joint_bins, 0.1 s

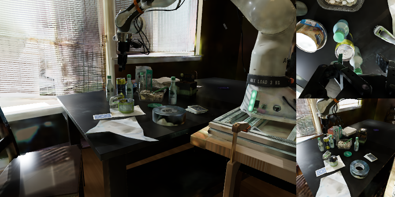R joints 3 45 4 -78 -1 129 -32, 762 87 200, 11 5 -99, -64 77 -3, 73. Camera -184 778 309, 70 -67 -24, -70 -72 0

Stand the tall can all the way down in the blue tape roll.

127 131 128 131 128 127 127 215
